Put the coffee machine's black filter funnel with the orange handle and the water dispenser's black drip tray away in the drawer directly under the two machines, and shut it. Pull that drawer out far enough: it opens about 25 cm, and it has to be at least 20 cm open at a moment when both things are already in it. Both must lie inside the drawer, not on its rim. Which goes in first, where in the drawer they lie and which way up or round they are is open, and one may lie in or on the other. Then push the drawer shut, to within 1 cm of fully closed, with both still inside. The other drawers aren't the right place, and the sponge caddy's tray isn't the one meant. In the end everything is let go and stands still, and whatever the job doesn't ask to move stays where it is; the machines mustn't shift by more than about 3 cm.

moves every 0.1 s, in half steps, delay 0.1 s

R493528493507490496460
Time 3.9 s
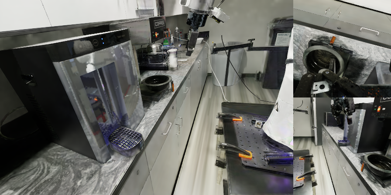C528 R542539419478596519477514404088e648448336

R486556486515480493460
R483568483518476490460
R480582481522470488460
R480586481522468488461
R481578485521470490471
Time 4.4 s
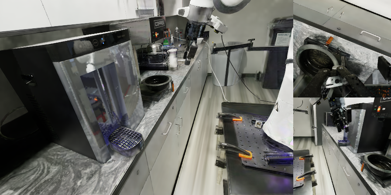C528 R539549416480595524489522403051e643446337

R483582486522470488481
R483584489525470488490
R486578492524476490500
R484584488522476488500
R481588488522474488500
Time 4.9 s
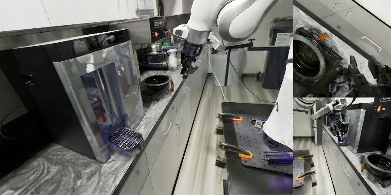C528 R535564412482592534510536407026e630442340

R481582488518476490500
R480588483517474491500e369492549
R474588486517472491500e380498579
R470578491515474493500e399502588
R462586488518472493500e402510608
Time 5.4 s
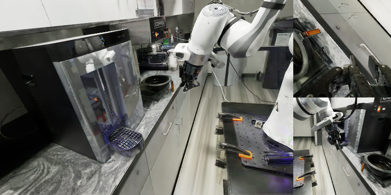C528 R534578408483588544529547417026e610440344

R457596487520470491500e403516618
R456588491518474493500
R450588488518472493500
R450590485520472494500
R454582487518474495500
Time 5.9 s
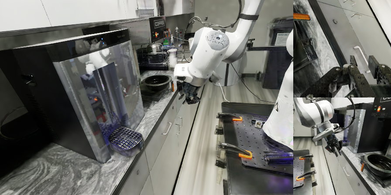C528 R531594405481584551548554430026e595442360

R456586483520472494500
R456588483520472494500
R459582482520474494500
R456588485517476494500
R456590491515478495500
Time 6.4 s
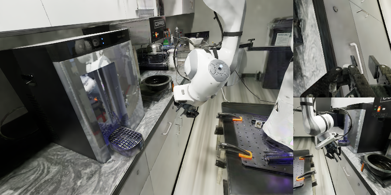C528 R526608402476578558562558447026e581450373

R456586497513480495500
R465570499508484497500
R469562506507488498500
R472550512507490498500
R473542513507492498500
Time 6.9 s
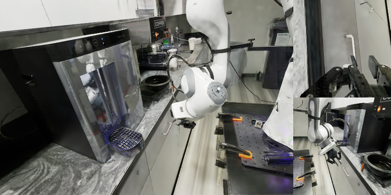C528 R522621400473575560569559458026e569461383

R475536512506492500500
R476530510506492500500
R480526512506492500500
R482522510507492498500
R485520510507492498500
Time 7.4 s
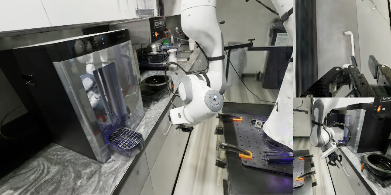C528 R519627401472574561570559460026e565467387

R483520509507492498500
R485516507506492500500
R486510509504494498500
R489506509504494498500
R490502510506494500500
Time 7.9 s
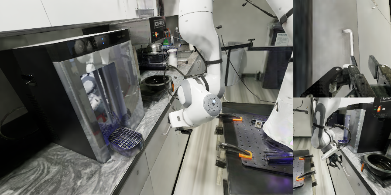C528 R518630401472574561571559462026e563470388

R492500509504494501500
R492498506504494501500
R493498504
R494500503
hold
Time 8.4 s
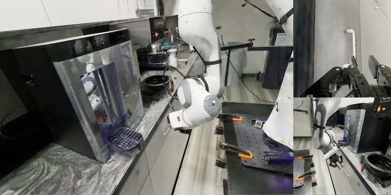C528 R517630402470573562572560464026e562471389

hold
hold
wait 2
R489520517
R478542534
R479542530
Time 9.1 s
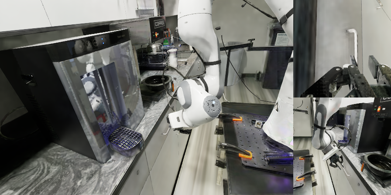C528 R516631403469572562572560465026e562472389

R482546527
R485544522
R489530514
R493518507
R497508503499500499474
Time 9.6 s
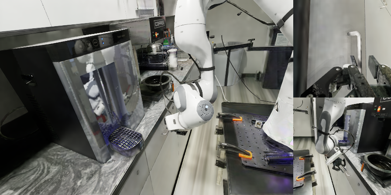C528 R513638408469572562572560465026e559478393

R499502499499500499474
R500500500499500499476
R501500499499500499486
R506502497497500497493
R506502497497500497493
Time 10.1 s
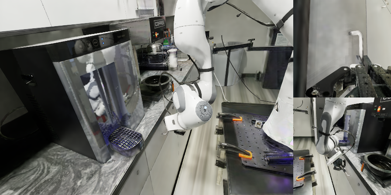C528 R512638409469572562572561466007e559479393

R506502497497500497493
R506502497
R506502497
R506502497
R506502497
R520502488
R534502482
R560502469
R585502457
R606502447
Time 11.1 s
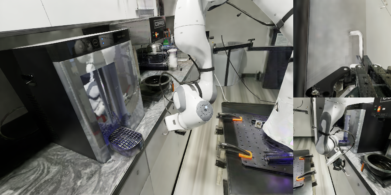C528 R514638408469572562572560466007e559478393

R620502441
R599502451
R597502451
R594502454
R581502459
